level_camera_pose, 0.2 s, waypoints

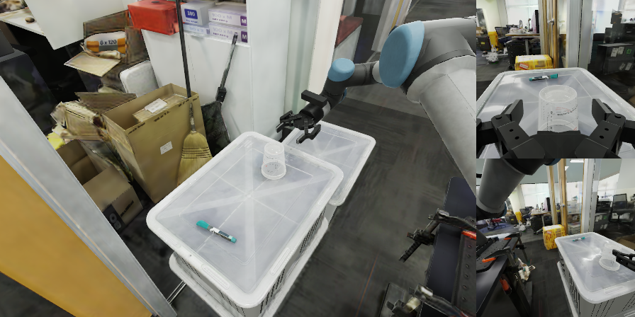R 137 572 709, -73 17 -66, -67 0 74, 85. Camera 702, -4 69 72, 100 6 0
R534643427427517434433500574085

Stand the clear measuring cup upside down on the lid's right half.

done
